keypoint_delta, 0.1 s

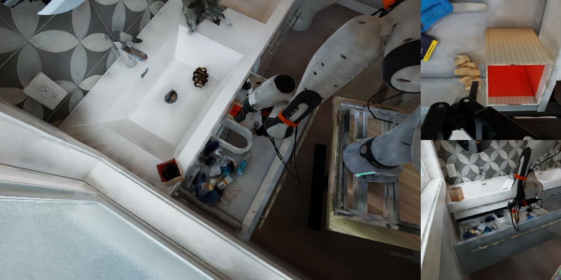R 133 915 432, -29 94 17, -51 0 -86, 88. Camera 751, -1 95 30, 100 1 0

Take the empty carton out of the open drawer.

R496508502498501499499500498
